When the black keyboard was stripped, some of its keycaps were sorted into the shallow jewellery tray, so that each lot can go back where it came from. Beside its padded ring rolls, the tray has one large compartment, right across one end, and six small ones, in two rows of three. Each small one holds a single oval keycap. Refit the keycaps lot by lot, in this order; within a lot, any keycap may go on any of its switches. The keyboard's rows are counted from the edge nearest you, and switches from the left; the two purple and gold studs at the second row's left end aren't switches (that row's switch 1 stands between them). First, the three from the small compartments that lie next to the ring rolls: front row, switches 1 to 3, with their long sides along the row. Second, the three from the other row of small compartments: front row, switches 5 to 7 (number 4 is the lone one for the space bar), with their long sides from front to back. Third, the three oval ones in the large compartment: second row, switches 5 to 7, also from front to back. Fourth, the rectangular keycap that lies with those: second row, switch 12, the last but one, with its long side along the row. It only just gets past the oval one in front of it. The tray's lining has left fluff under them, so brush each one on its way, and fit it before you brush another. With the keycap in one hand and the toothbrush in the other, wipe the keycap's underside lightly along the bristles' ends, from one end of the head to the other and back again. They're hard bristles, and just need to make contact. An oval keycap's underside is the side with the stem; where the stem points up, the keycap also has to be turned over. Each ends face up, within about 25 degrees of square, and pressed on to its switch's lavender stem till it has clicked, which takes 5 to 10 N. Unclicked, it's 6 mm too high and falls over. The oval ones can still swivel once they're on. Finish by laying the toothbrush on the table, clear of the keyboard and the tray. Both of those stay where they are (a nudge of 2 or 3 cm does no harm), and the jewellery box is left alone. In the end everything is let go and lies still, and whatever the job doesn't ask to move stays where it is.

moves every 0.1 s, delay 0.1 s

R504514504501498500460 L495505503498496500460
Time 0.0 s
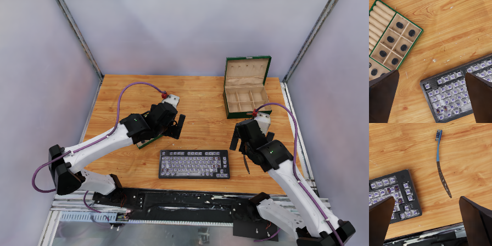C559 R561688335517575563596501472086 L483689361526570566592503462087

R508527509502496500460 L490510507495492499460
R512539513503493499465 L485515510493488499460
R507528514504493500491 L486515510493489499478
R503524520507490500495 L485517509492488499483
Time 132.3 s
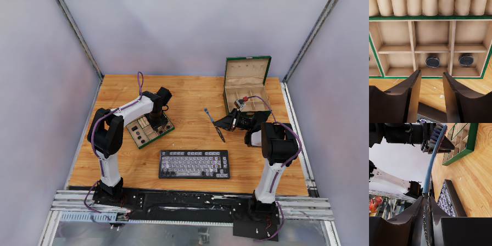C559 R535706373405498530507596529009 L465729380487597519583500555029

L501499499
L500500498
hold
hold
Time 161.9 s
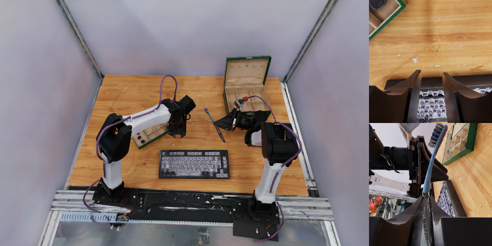C559 R535706373405498530507596528009 L490725368504597523600496497029

L475494530499470504500
L474495528499471504500
L475495526499472504500
L477495523499475504500
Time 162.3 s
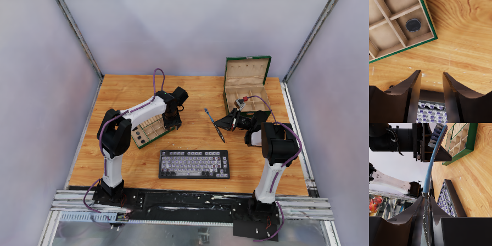C559 R535706373405498530507596528009 L483725378498598522597496525029

L481495519499478504500
L486499513499484504500
L489501508499488505500
L491503505500491505500
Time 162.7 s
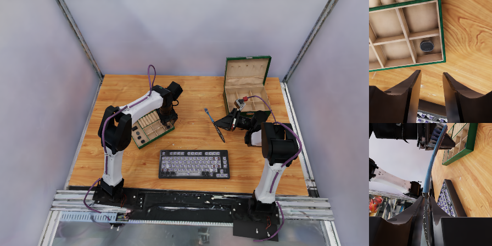C559 R535706373405498530507596528009 L478726384493598520590497544029

L492502505500492504500
L493501506500493504500
L492502506500493504500
L493504507500494504500
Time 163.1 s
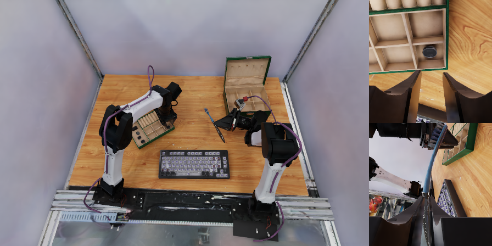C559 R535706373405498530507596528009 L477728385491598519587498550029

L494502506501495504500
L496499506501496503500
L497497505502497503500
L497497504502498503500
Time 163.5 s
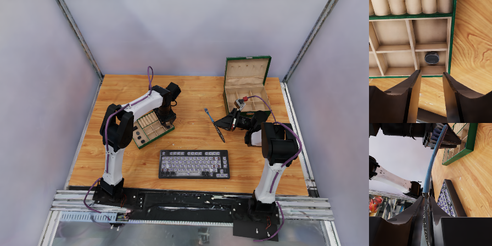C559 R535706373405498530507596528009 L475730386490598518585499553029

L498497503501498503500
L497497503501499503500
L497497502501499504500
L497496502501499503500
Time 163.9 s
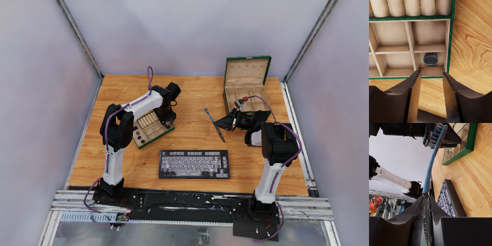C559 R535706373405498530507596528009 L475730387490598519584499554029

L498496501
L499497499
L499498498
L500499498
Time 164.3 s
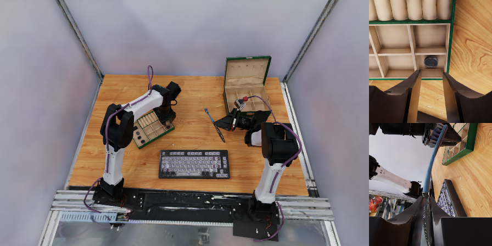C559 R535706373405498530507596528009 L475729388488597520584500555029

L501499498
hold
hold
hold
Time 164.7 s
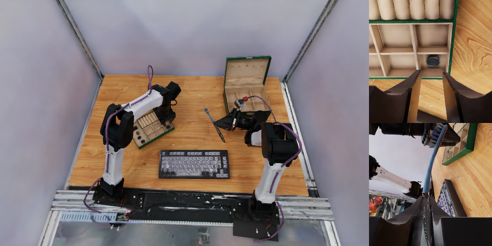C559 R535706373405498530507596528009 L474729388487597519584500555029

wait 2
L501503499
L501506499
L501509499
L500512499
L500513498
L499513498
L500510498
L500508499
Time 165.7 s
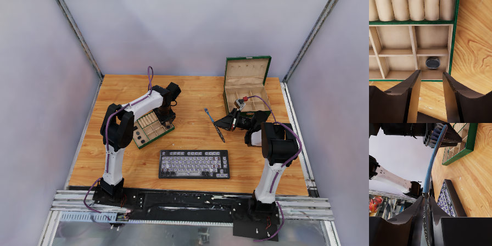C559 R535706373405498530507596528009 L474730388487597519584500555029

L500508498
L499508498
L499507498
L500505499
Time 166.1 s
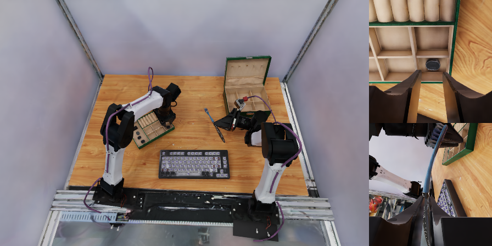C559 R535706373405498530507596528009 L474731387487597519584500555029

L501502500
hold
hold
hold
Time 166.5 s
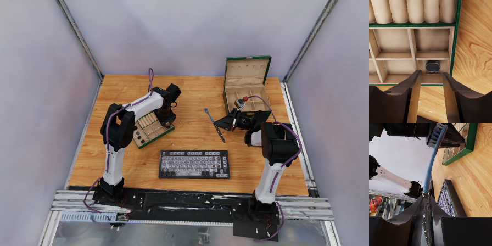C559 R535706373405498530507596528009 L474732387487597519584500555029

hold
L500504499
L500507499
L500507499
L501508500
L501509500
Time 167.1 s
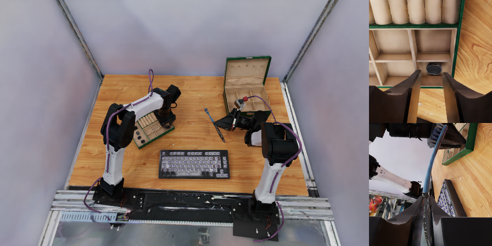C559 R535706373405498530507596528009 L474734387487597519584500555029

L500509500
L500508500
L500507500
L501505500
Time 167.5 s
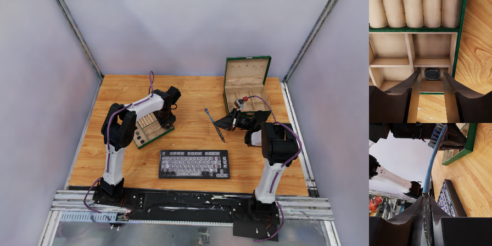C559 R535706373405498530507596528009 L474736387487597519584500555029

L501503500
hold
hold
hold
L500501500499500500472
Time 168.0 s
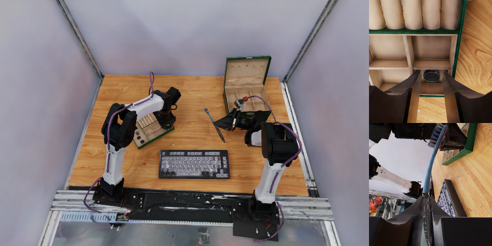C559 R535706373405498530507596528009 L474737387487597519584500555029

L500501500499500500472
L500500500500500500482
L501500500500500500482
L501500500500500500482
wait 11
R485497498500496500492 L500488500
R470494496499493500492 L500476500
R461492496499490500492 L500467500
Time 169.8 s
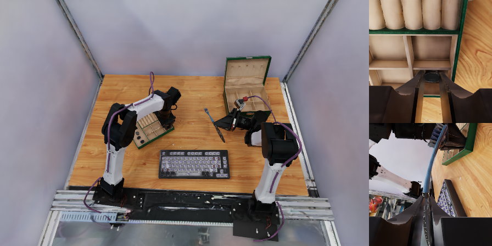C559 R534706373404498529507596528009 L474737387487597519583501555019

R453500493499488501492 L503460499501504499490
R454508492499489501492 L504457497502507498490
R459517492498491500492 L505456495502510498490
R472519496497494500492 L511456494504517495490
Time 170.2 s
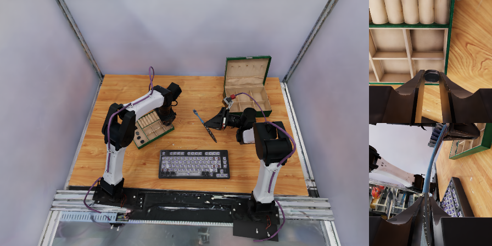C559 R521705371402498518503595530009 L475731388487597519584501555019

R484514498498497500492 L517454494506523493490
R493507502 L520455494507528491490
R496505502 L523456495508530490490
R496505502 L525459498509531489490
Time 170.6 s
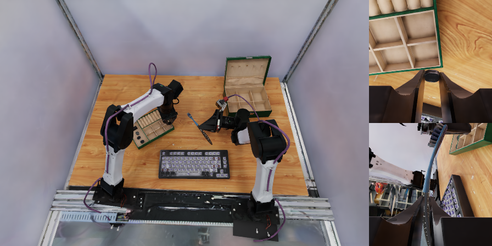C559 R517708370401498514502596527009 L478724386493598521592498540019

R496505501 L527461500510532488490
R497505501 L528461501511532487490
R497503500 L528460500511532487490
R497501499 L529459500511532486490
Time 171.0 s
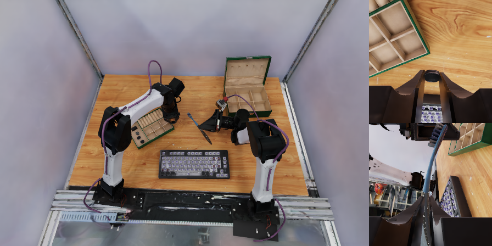C559 R516709370401498514502596527009 L484720385506597523598490515019

R498500499 L529458500511533486490
L530457500512533486490
L531455501513533485490
L532453501514533485490
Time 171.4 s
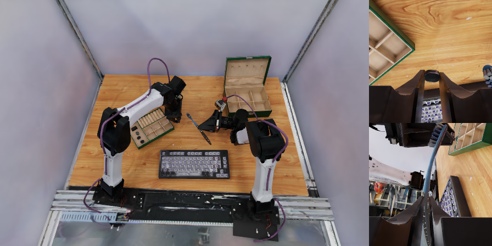C559 R516709370401498514502596528009 L490717384519596522598483489019

L532452501514533484490
L530452501513532484490
L528455500512529485490
L524459499511526487490
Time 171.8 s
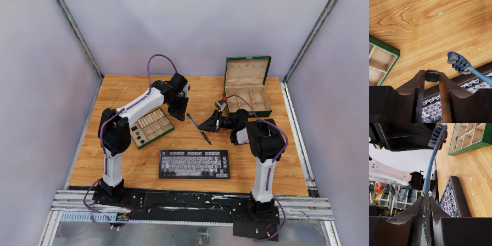C559 R516709370401498514502596528009 L496711384533592520590476464019

L519466499510519489490
L516471497508517490490
L515473497507516491490
L516472498507516491490
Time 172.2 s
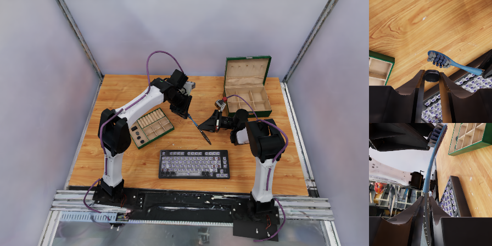C559 R516709370401498514502596528009 L500707384541589518582472450019

L517471499508516491490
L516475497507516491490
L513482495505514493490
L510485495503511494490
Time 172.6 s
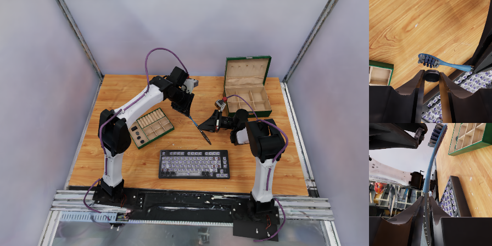C559 R516709370401498514502596528009 L502703384547586518575471441019

L509486497503508495490
L508486497503507495490
L507486497503506495490
L507486497503506495490
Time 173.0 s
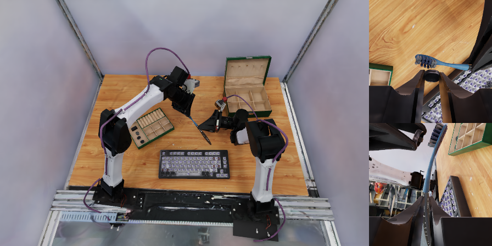C559 R516709370401498514502596528009 L503703384548586516573471438019

L506487498503505496490
L505488499503503497490
L503489500502502497490
L501492500
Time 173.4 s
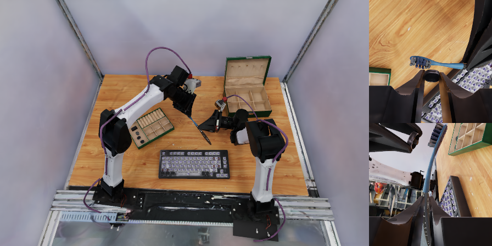C559 R516709370401498514502596528009 L505701383551585515569469435019

L500494501
L499495501
L499495501
L499495501
L499495501
L499496501
L499496500
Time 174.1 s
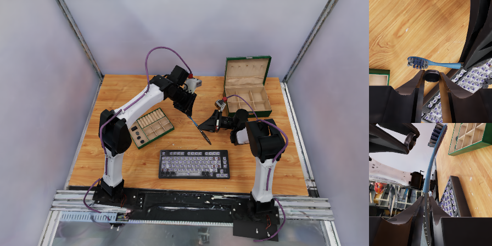C559 R516709370401498514502596528009 L505700383552584514568469434019

L499498500
hold
hold
L500503501
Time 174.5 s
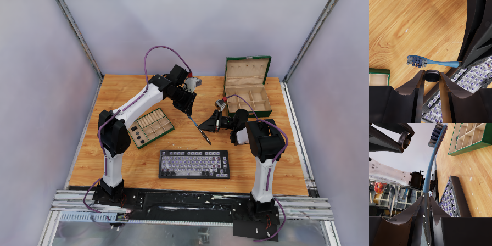C559 R516709370401498514502596528009 L505699383553583515568469433019

L500503500
L500503500
L500503500
L500503501
L500503501
L500503500
L500507503501503501490
L500511505501506501490
L499514506502508502490
L500516506502510502490
L500516506501508501490
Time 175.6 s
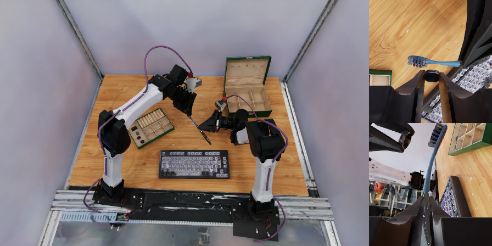C559 R516709370401498514502596528009 L505699383553583515566471431019

L501519506499506502490
L501520506498504502490
L501522506497503502490
L500520506497502502490
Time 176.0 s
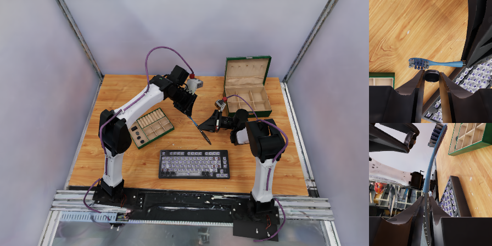C559 R516709370401498514502596528009 L505701383553584513563472427019

L500516505497502501490
L500513505
L500511505
L500511506
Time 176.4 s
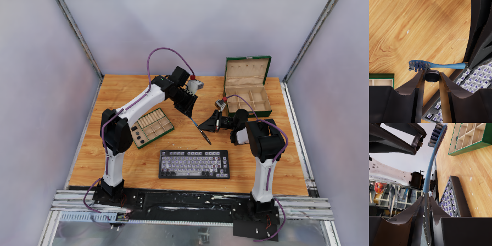C559 R516709370401498514502596528009 L505703383553584512562471427019

L500511506
L499510505
L498507502
L499503501
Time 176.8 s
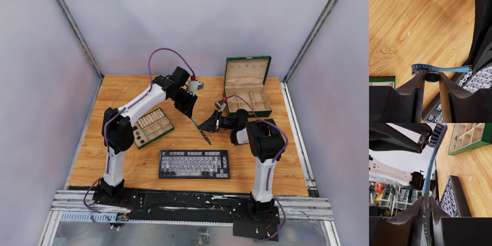C559 R516709370401498514502596527009 L505705384553584510562470427019

R500497500
R500497500
R500497500
R500498500
R500498500
R500498500 L498501501504505501490
R500498500 L497502503508511502490
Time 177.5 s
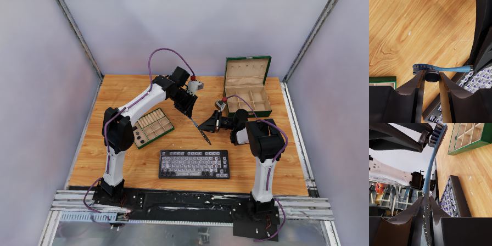C559 R516710370401498514502596526009 L505705385553584510561470427019

R500498500 L496502505512516503490
R500498500 L496502506514519504490
R500498500 L495502507515521504490
R500498500 L495502507515521504490
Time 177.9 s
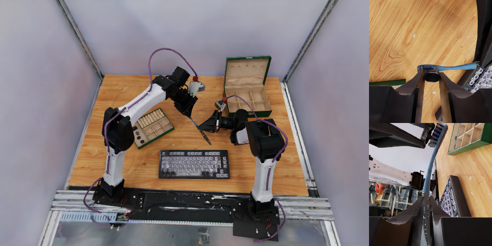C559 R516709370401498514502596527009 L504706386553585510551478417019

L496502508515522504490
L496502508515522504490
L497501506512516503490
L498501504508510502490
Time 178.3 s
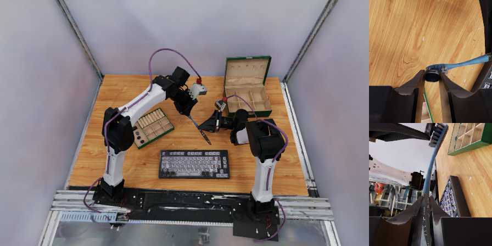C559 R516709370401498514502596527009 L503706388552585510533491406019

L498501502504505502490
L498501501502502501490
hold
hold
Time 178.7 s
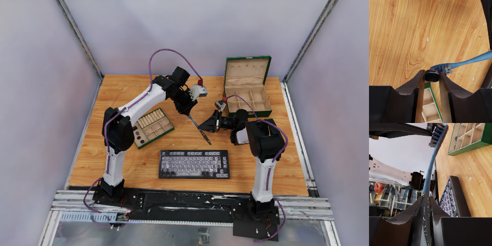C559 R516709370401498514502596527009 L503706388552585510527495404019

hold
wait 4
L499501501503503501490
L498501502505506502490
L498500502505506502490
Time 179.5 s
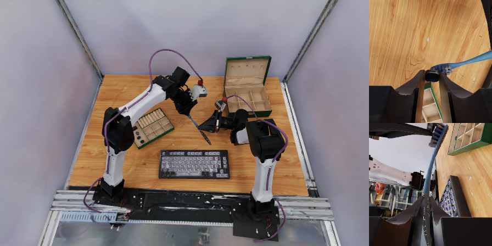C559 R516709370401498514502596527009 L503707389552585510525496403019

L498499501503504501490
L500498498498496500490
L501498495493489499490
L501498493490484498490
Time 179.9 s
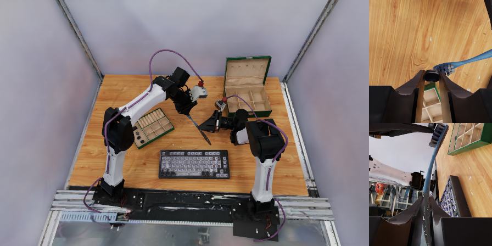C559 R516710370401498514502596526009 L503707389552585511523498403019

L502498491487480497490
L503497490485478496490
L504497489484477496490
R500498501 L505497487483477496490
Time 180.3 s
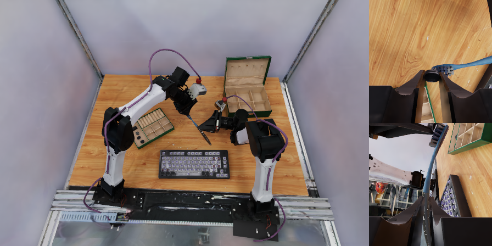C559 R516710370401498513502596526009 L503707389551585512538490408019

R500498501 L506496486483477495490
R500498501 L508496485482477495490
R500498502 L509496485482477495490
R500499502 L508496486485483496490
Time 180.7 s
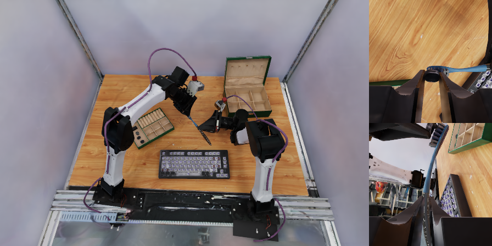C559 R516709370401498513502596527009 L503706388551585513556479420019

R500499502 L507496487489489497490
R500499502 L506497488492495497490
R500499502 L506497489494497498490
L505497489495499498490
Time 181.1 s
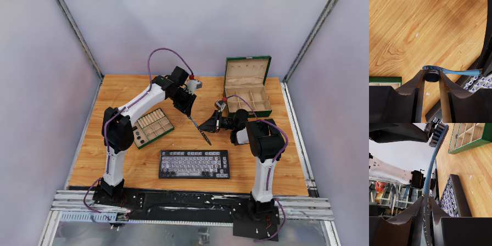C559 R516709370401498513502596527009 L504706387551585514564473428019

L505497489495499498490
L504497490496500498490
L503497492496500499490
L503498492497501499490
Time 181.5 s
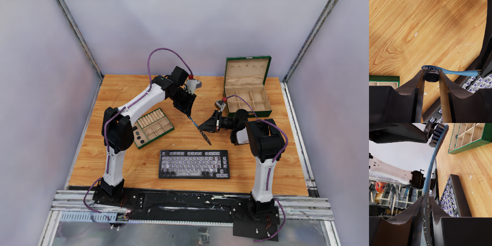C559 R516709370401498513502596527009 L504706387551585514566471431019

L503498492497502499490
L502498493498502499490
L502498494
L501499496
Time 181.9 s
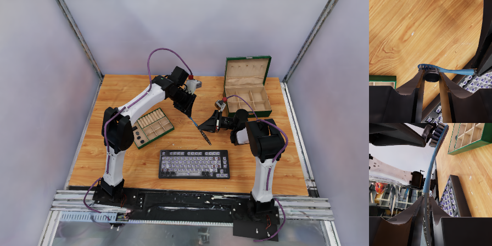C559 R516709370401498514502596527009 L505706386552584512566469431019

L500499497
L500499498
hold
hold
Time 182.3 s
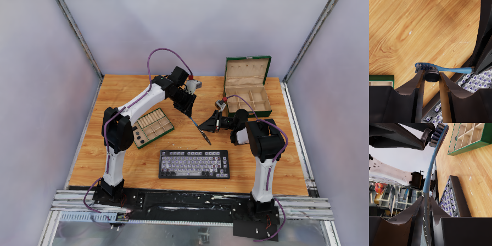C559 R516709370401498514502596527009 L505705385553584510565468431019

hold
hold
hold
hold
